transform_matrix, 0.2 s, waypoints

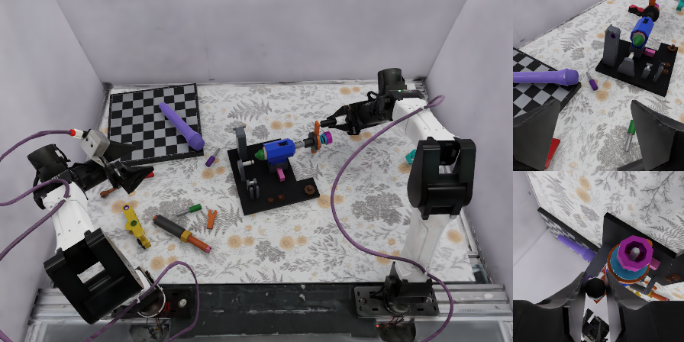R 470 -184 148, 41 51 -75, -79 -20 -58, 20. L 299 323 235, 65 -75 -9, -76 -66 1, 79. Camera -181 24 963, 51 2 -86, 0 -100 -2
right matrix: 0.450 -0.791 0.414 0.470 -0.833 -0.205 0.514 -0.184 -0.322 -0.576 -0.751 0.148; gripper: 0.020
left matrix: 0.069 -0.755 0.652 0.299 -0.060 -0.655 -0.753 0.323 0.996 0.012 -0.091 0.235; gripper: 0.079

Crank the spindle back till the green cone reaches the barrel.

right matrix: 0.440 -0.795 0.418 0.405 -0.842 -0.203 0.500 -0.205 -0.312 -0.572 -0.759 0.120; gripper: 0.006
left matrix: 0.062 -0.756 0.652 0.299 -0.062 -0.655 -0.753 0.323 0.996 0.007 -0.087 0.235
